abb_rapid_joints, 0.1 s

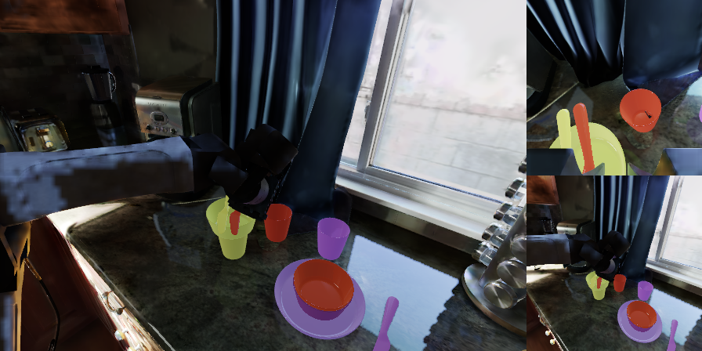R joints -21 109 106 -44 -39 -17, 471 -73 155, 71 41 -58, 32 -91 -25, 25. Camera 131 -381 490, 68 56 -47, 64 -77 2
MoveAbsJ [-20.5,109.1,105.7,-44.5,-39.1,-17.1], vmax, fine, tool0;
g_MoveTo 25.0;

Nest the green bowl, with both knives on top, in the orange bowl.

MoveAbsJ [-20.5,110.9,104.6,-42.9,-37.7,-16.1], vmax, fine, tool0;
g_MoveTo 25.5;
